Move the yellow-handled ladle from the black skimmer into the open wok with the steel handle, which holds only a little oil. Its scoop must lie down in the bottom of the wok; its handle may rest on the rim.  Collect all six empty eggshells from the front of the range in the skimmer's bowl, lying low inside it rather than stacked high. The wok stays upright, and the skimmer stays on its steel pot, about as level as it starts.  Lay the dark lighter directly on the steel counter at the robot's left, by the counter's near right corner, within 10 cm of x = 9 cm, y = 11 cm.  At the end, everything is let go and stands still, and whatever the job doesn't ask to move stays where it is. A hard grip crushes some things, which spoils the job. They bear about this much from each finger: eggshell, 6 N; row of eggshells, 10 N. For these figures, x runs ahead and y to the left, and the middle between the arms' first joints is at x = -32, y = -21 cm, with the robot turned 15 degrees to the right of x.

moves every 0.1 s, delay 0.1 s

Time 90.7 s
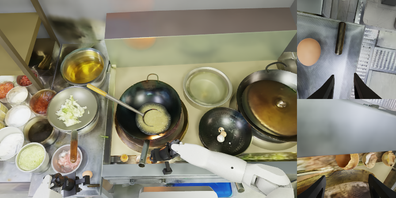C560 R500829343453588502414455476058e622764293 L405819302527596505518500402028e381757192

R503501502
R503500502
R502500501
R502501501
R502501501
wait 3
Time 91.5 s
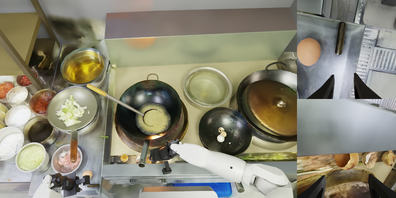C560 R500830343453588502414455477058e621764293 L405819302527596505518500402028e381757192

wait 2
R497506499499500501500
R493513498
R489519498498500500500
R484520497
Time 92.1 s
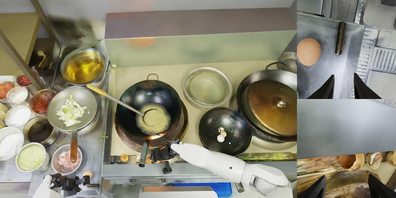C560 R500833344453588503414455478058e620765293 L405819302527596505518500402028e381757192

R482518497
R484516498
R490510499500500501495
R493505499500500501495
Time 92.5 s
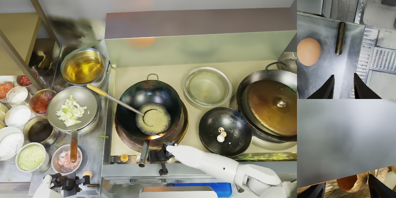C560 R496841344453588501414454478057e615768293 L405819302527596505518500402028e381757192

R495502500500500501495
R495502500500500500495
R495501499500500500495
R495501498
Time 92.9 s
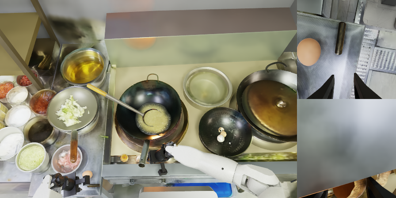C560 R495842344453588501414454478049e614769293 L405819302527596505518500402028e381757192

R496500499500500501495
R497500499500500501495e499497504
R497500499e500497504
R498501498
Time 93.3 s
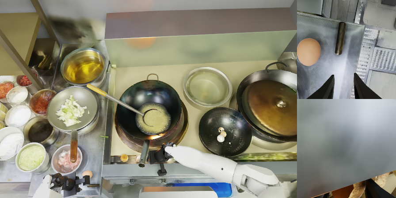C560 R494842344452588501414454478045e614769293 L405819302527596505518500402028e381757192

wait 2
R499500500
R501496500
R503493499
R510483500
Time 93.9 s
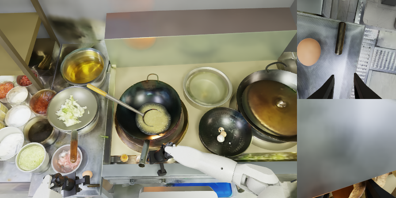C560 R494842343452588501414453478045e614768294 L405819302527596505518500402028e381757192

R515472500
R512479498
R506492499
hold
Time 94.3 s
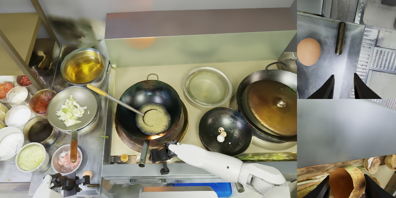C560 R498834344452588502414453478045e618765294 L405819302527596505518500402028e381757192

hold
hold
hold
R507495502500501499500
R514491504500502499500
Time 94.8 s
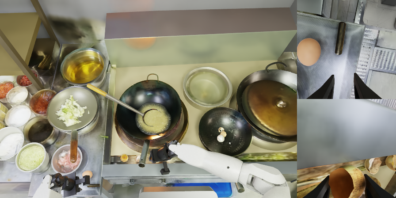C560 R498835343452588501414454478045e619765293 L405819302527596505518500402028e381757192

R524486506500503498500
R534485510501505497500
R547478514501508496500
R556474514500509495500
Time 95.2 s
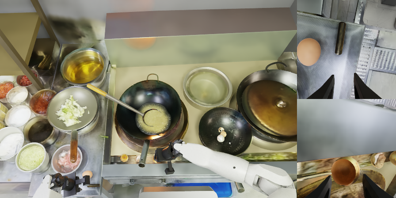C560 R507830344455589502412456482043e625761292 L405819302527596505518500402028e381757192

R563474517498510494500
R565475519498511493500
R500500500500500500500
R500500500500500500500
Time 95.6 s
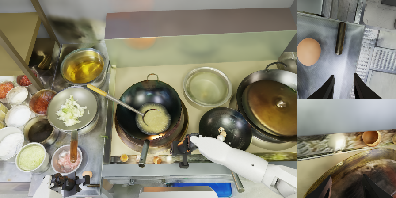C560 R528822350463593506407463495042e637753288 L405819302527596505518500402028e381757192

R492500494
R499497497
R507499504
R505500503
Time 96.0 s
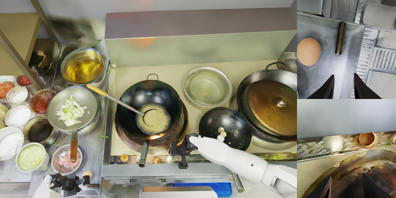C560 R526822348461592504408461494042e637753288 L405819302527596505518500402028e381757192

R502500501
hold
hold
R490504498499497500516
